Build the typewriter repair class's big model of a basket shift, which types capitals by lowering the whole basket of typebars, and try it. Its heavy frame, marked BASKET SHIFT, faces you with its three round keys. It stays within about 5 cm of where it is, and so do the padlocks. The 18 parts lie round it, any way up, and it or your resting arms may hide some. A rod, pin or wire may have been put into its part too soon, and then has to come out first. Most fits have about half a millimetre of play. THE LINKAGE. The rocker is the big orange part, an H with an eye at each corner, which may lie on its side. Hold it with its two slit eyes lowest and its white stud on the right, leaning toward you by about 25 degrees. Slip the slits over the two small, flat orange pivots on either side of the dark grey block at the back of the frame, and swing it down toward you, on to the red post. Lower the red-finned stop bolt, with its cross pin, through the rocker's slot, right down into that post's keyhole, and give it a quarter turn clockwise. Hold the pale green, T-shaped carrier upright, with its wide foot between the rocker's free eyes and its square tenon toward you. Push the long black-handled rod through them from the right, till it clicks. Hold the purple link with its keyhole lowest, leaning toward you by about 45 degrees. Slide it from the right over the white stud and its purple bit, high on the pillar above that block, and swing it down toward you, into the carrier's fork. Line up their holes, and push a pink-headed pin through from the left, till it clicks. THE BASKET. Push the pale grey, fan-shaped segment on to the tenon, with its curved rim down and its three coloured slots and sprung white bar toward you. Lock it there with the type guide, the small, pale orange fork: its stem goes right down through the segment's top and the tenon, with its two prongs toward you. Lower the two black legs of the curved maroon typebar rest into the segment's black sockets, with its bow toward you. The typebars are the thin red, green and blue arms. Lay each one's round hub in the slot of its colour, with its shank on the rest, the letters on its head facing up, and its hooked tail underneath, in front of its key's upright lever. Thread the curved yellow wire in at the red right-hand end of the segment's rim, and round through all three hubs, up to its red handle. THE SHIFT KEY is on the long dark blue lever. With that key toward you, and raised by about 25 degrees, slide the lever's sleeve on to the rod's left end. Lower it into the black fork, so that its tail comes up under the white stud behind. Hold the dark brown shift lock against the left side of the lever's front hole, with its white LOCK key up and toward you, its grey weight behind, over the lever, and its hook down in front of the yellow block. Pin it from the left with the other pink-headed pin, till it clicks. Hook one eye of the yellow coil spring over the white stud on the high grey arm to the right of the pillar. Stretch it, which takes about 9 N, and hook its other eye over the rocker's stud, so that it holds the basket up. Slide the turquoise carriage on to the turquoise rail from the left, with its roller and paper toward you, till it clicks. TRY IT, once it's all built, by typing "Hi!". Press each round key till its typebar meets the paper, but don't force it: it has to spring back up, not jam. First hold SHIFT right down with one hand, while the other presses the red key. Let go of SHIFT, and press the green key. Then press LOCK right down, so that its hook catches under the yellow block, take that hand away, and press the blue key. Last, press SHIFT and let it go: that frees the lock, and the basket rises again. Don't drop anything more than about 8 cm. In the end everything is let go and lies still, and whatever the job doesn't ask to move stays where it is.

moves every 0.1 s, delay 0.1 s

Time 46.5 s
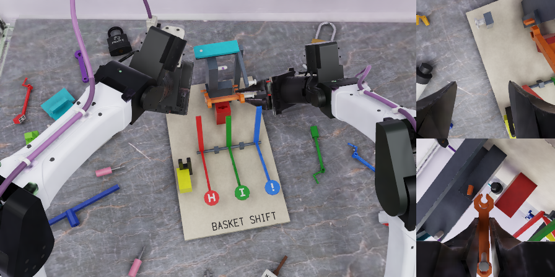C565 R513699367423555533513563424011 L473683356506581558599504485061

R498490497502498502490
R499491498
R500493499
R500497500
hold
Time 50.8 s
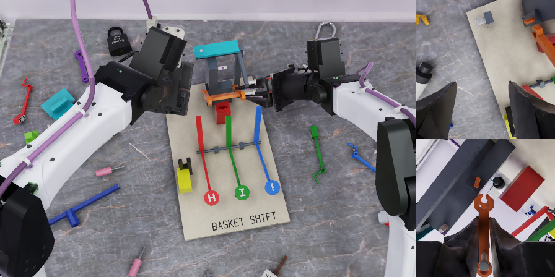C565 R512696367422553532513565425011 L473684356506581558599504485061

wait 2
R500500500
hold
R500500501
R499501502
R499501502
R499502502
R498503502497500500490
R496504502495500499490
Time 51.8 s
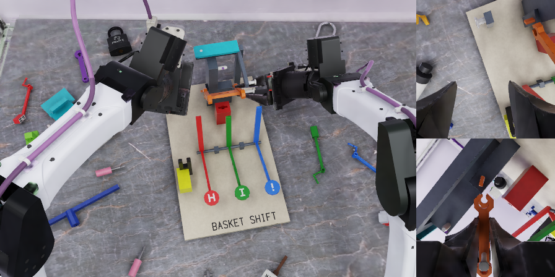C565 R512695368422553532513565425011 L473684356506581558599504485061

R496504503494500499490
R496504502493500499490
R497506499493500499490
R498507498494501499490
R498507497496501499490
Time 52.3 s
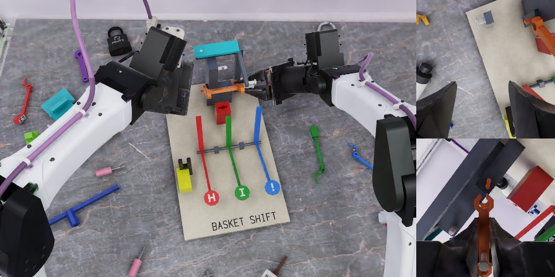C565 R512694370422555530514562423011 L473684356506581558599504485061

R498506497497501499490
R498505498
R499505499
R500505499
R500505500
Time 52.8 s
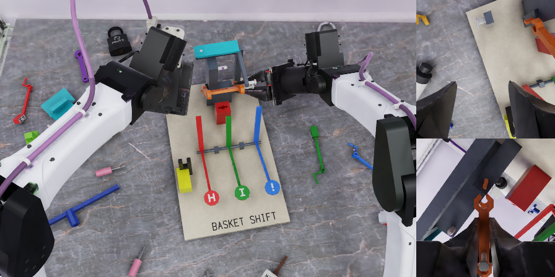C565 R512695369422555529514561422011 L473684356506581558599504485061

R500505500
R500505500
R500504499
R500503499
R500502499
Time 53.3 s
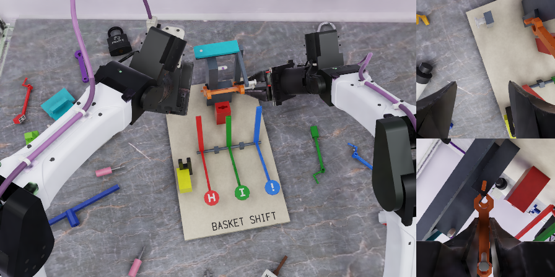C565 R512695369422556529513560421011 L473684356506581558599504485061

R500502499
R500502499
R500502499
R500502500
hold
R500498501
R500498501
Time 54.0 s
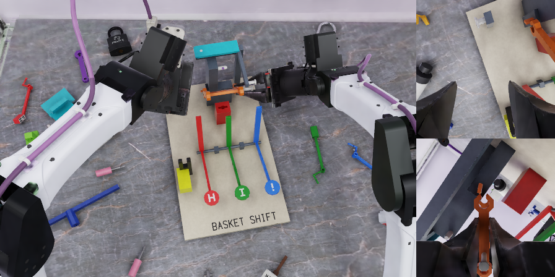C565 R512696369423557529514559421011 L473684356506581558599504485061

R500498501
R500498501
R500498501
R500498501
R500498501
R501498502
R503498504500500501490
R502498505499500500490
R501498505
R499498505
R500499504
R501500503
R501500502
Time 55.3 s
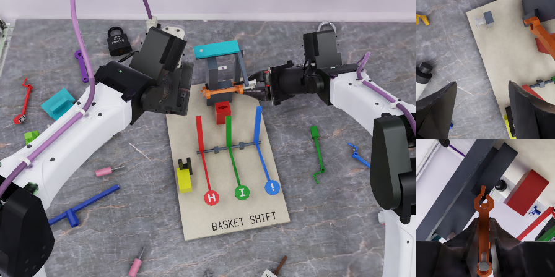C565 R512697370423557529514559420011 L473684356506581558599504485061

R500500502
R500501502
R500502503
R500503503
R500504503
R500504503
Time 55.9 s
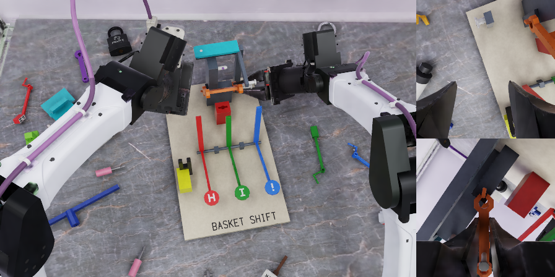C565 R512697371423557529514559420011 L473684356506581558599504485061

R501505503
R501506504
R500506503
R500505503
R500505503
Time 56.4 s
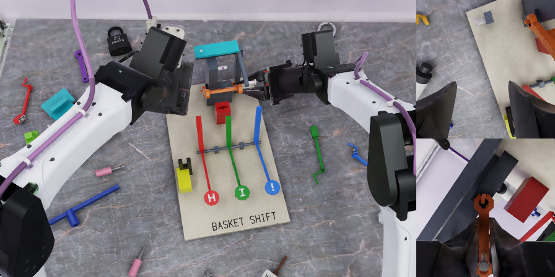C565 R512698371423557529514559420011 L473684356506581558599504485061

R501505503
R500504503
R500502502
R500501501
R501501501
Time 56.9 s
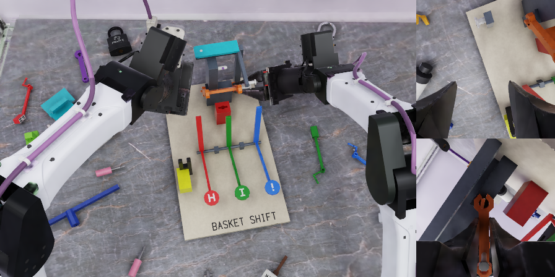C565 R511699372423557529514559420011 L473684356506581558599504485061

R501501502
hold
hold
hold
hold
hold
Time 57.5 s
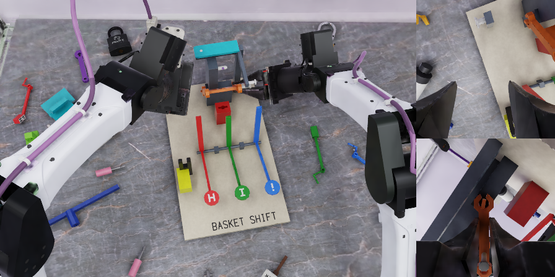C565 R511699372423557528514559420011 L473684356506581558599504485061

R501501499506500501490
R501500499513500502490
R501501498519500503490
R501500498523501503490
R502501498524502503490
R502501499524502503490
R500502498524502503490
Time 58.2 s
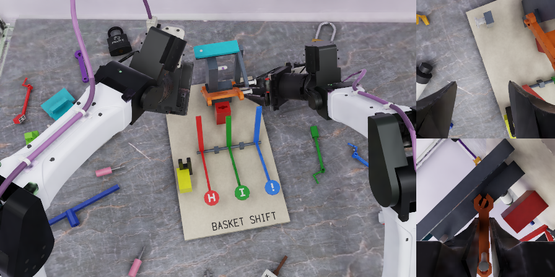C565 R512700372419543540511578438011 L473684356506581558599504485061

R498503497523502503490
R499503498523502503490
R500503500524503503490
R501503500524502503490
R501503499525502503490
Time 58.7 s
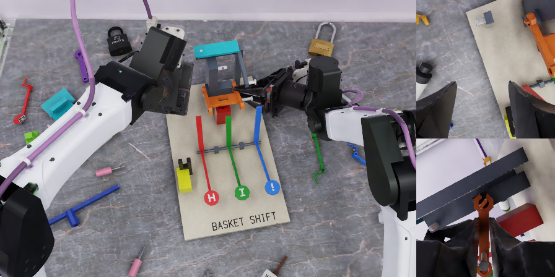C565 R512701372417527550507592461011 L473684356506581558599504485061

R500503499525502504490
R501503499525502504490
R501503499525503504490
R501503499524503504490
R501502499517504503490
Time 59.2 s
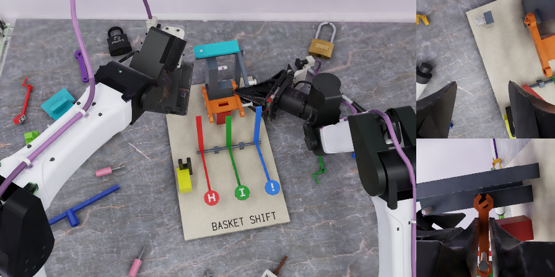C565 R512702372416507554502600490011 L473684356506581558599504485061

R501501499510504502490
R500501499504503501490
R501501500501503501490
hold
R501500500500503500516
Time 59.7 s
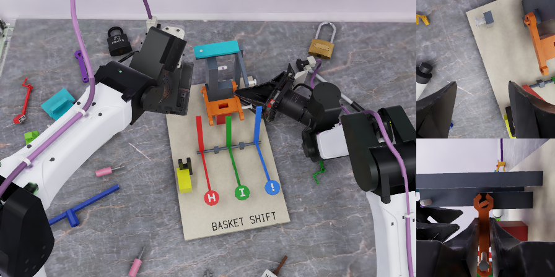C565 R512702372416501555500600499011 L473684356506581558599504485061

R501500499500503500516
R500500500500502500515
R499497498
R498494498
R497494498
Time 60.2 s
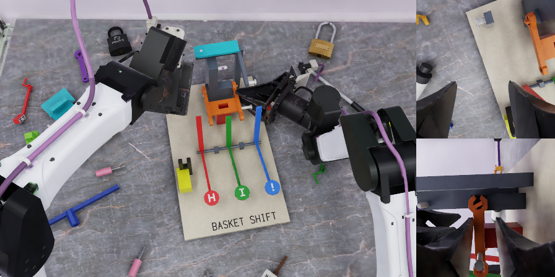C565 R512704372419502558501600497026 L473684356506581558599504485061

R497494498
R498494498
R498495499
R499495499
R499496499
R499496499
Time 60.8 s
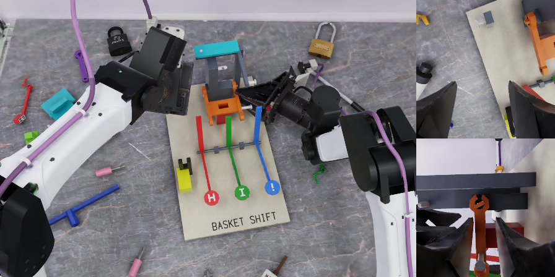C565 R512704372418502558501600498026 L473684356506581558599504485061

R499496499
R499496499
R499497499
R500497500
R500497500
R500497501
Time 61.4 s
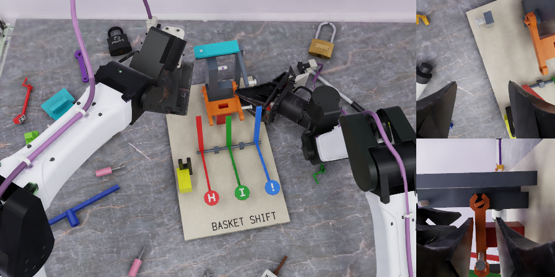C565 R512703372418501557501600498026 L473684356506581558599504485061

R500497501
R500497501
R500497501
R500497501
R500497501
R500497501
R500497501
R500497501
R500497501
R507498497
R514499494
R522499489
R528501484
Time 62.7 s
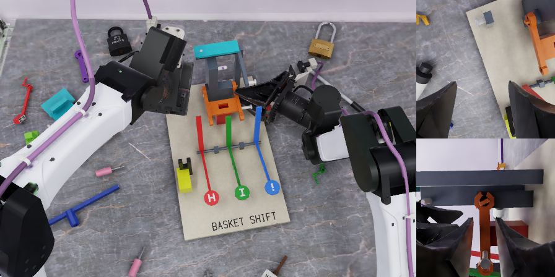C565 R512702370417501556500600499026 L473684356506581558599504485061

R529491496500503500516
R525480509501505500516
R519463521503507499523
R517454528502507499513
R516448533500509498509
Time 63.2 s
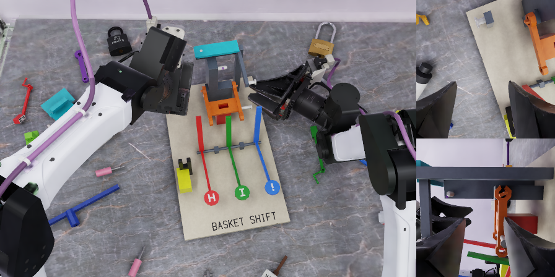C565 R519691371419498558500600503053 L473684356506581558599504485061

R518445536498511497500
R514448530494512495500
R510449525492512495500
R506451517490511493500
R503453512488511493500
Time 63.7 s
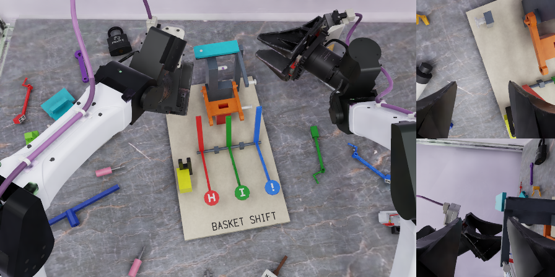C565 R522662380424497565503600508053 L473684356506581558599504485061

R498457501486511491500
R491461491484510490500
R481473476481508487500
R476483467479506485500
R478503464478504484500
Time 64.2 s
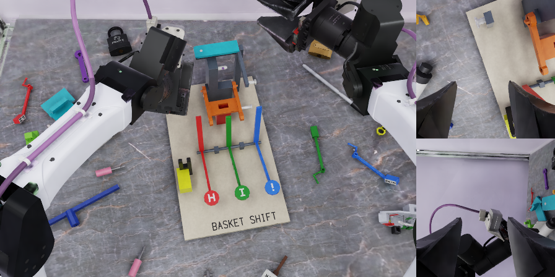C565 R516636374430509571512599500053 L473684356506581558599504485061

R481519465478503483500
R485531469478503483500
R485539470479502483500
R485539468481501483500
R485536466483499483500
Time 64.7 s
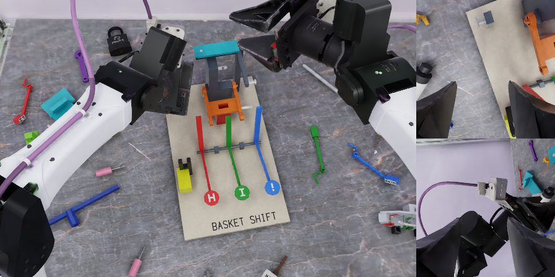C565 R507637358431532565527594482053 L473684356506581558599504485061

R486534466486498483500
R488533466487497483500
R489535467488497483500
R489537466488496483500
R490538466489496483500
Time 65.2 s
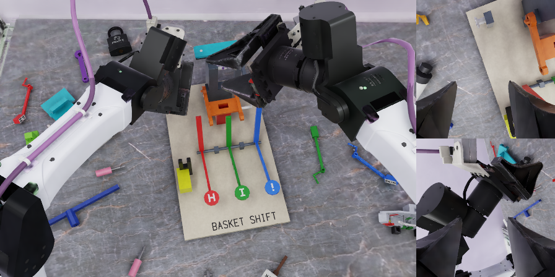C565 R499644343433551554543586473053 L473684356506581558599504485061

R491538466489495483500
R493539465490495482500
R494541465490494482500
R495542465490494482500
R497544464490493481500
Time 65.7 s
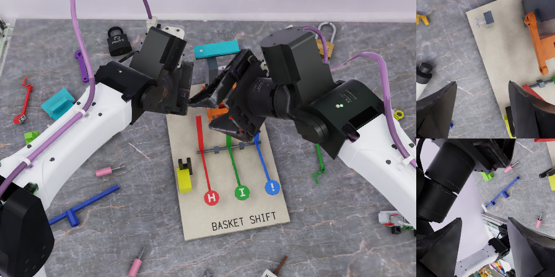C565 R492652328437565543559576471053 L473684356506581558599504485061

R499547463490493480500
R500550463490493480500
R502552462490493479500
R505555461490492478500
R506554462490492478500
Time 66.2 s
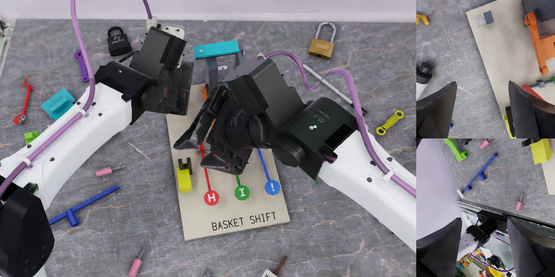C565 R488660313443576531572564475053 L473684356506581558599504485061

R508555462491491477500
R510556462491491476500
R511557464491491476500
R513559463491491475500
R515561463491490474500
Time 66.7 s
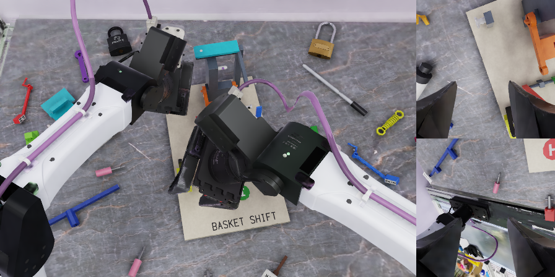C565 R487669299452585520584551483053 L473684356506581558599504485061

R517560465492491475500
R519559464492490474500
R521558464493490474500
R521554466494490475500
R524555465494490474500
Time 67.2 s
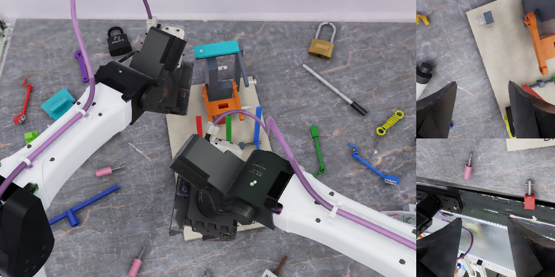C565 R487680285465593510593535494053 L473684356506581558599504485061

R526553467495490474500
R527552469496490475500
R525543479496493478500
R525540483497494480500
R525537486497495481500
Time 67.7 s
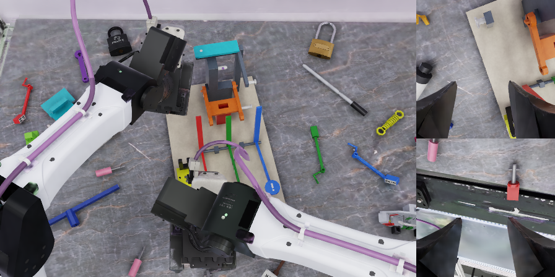C565 R489689275478597504597522505053 L473684356506581558599504485061

R525538485498495481500
R524537485497495481500
R524536488498496482500
R524533491498497482500
R524532491498497483500
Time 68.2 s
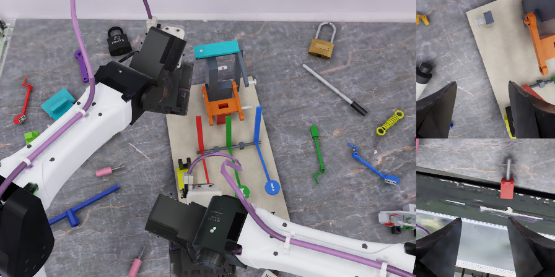C565 R491694270483599503598516510053 L473684356506581558599504485061

R523530492498497483500
R523530491498497484500
R523529492498497484500
R523527494499498485500
R521525497499499486500
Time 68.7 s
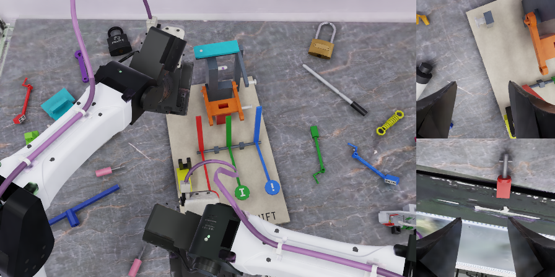C565 R491696268486599502598513513053 L473684356506581558599504485061

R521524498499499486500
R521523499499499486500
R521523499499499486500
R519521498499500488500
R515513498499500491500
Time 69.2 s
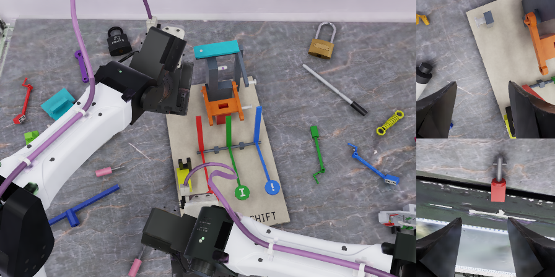C565 R494701268494600501599506514053 L473684356506581558599504485061

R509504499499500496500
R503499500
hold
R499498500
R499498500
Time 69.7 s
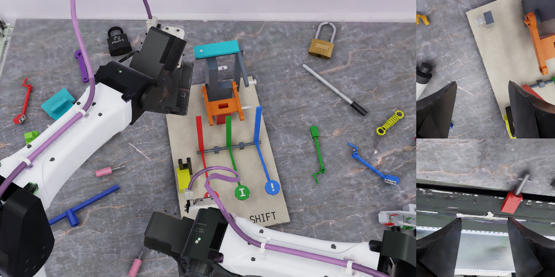C565 R497702267499600501599501514053 L473684356506581558599504485061

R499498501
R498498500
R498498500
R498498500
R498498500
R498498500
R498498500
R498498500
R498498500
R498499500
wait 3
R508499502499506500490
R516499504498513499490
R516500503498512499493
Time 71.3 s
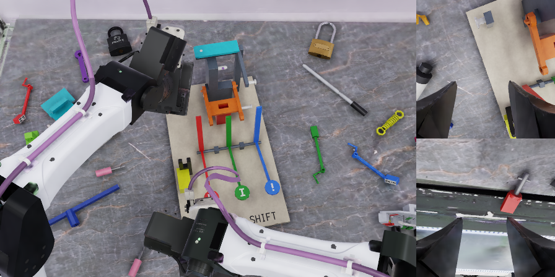C565 R498702267499600500599501512045 L473684356506581558599504485061

R520500502497514499489
R519501500497514499490
R521503499496514499492
R515502499497511499500
R511502500498510500500
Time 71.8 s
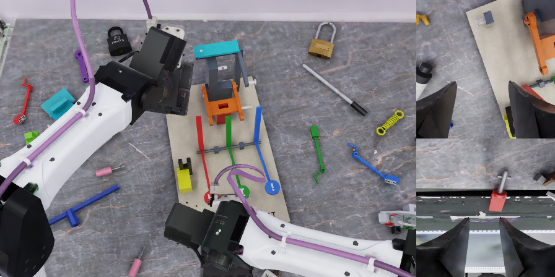C565 R505702269500600498600500498034 L473684356506581558599504485061

R510502499498509500500
R512503498498509499500
R512502500498509500500
R511502500498509500500
R511503499497509500500
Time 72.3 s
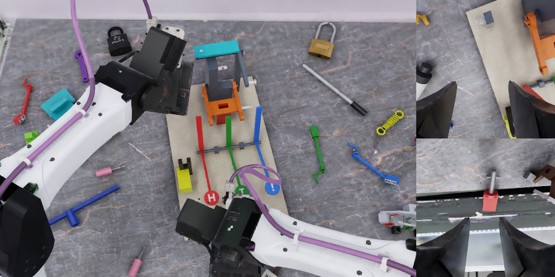C565 R508702269501600497600499490034 L473684356506581558599504485061

R508503499498507500500
R505502498498505500500
R503502498499503500500
R502502498499503500500
R502502498499503500500
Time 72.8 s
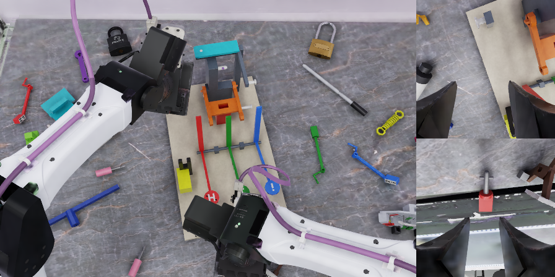C565 R509702269501600496599499486034 L473684356506581558599504485061

R502502498
R502502498
hold
hold
hold
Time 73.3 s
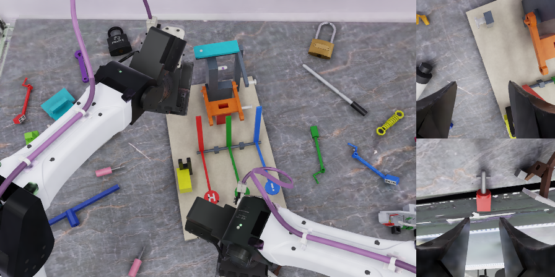C565 R510703268501600495599498484034 L473684356506581558599504485061

hold
R500503501
R501506500
R501509500
R500510500
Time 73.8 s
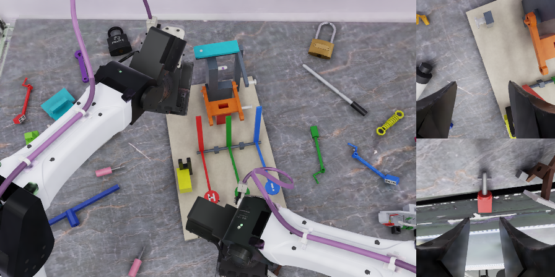C565 R510704268501600495599498483034 L473684356506581558599504485061

R498510500
R498510499
R499511499500499498500
R499513499
R500513500
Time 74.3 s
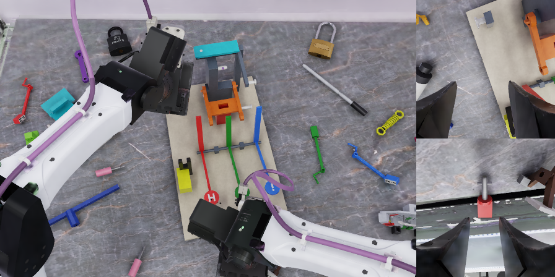C565 R510706268499600496599500483034 L473684356506581558599504485061

R501516500500499497500
R502517499500499497500
R501516499500499497500
R500516499501499497500
R500516500501499497500
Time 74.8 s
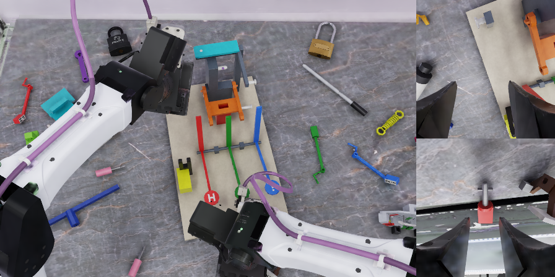C565 R510709268499600496599500483034 L473684356506581558599504485061

R501516499501500496500
R502517499500500496500
R502517499500499497500
R502515499500499497500
R501515499500498497500
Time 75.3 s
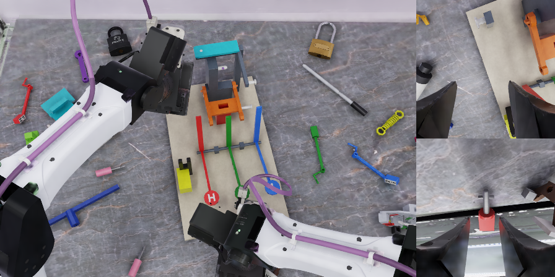C565 R510712268500600496598500482034 L473684356506581558599504485061

R501515499500498497500
R502515499500498497500
R503515498500498497500
R502516498500498497500
R502514498500498497500
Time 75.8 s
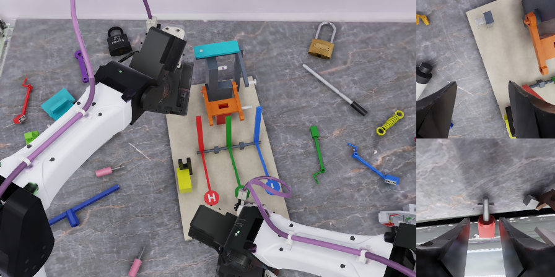C565 R510715268499600496598500482034 L473684356506581558599504485061

R502512499500498497500
R502510498500498497500
R502508498500498497500
R502508498500498497500
R503508498500498496500
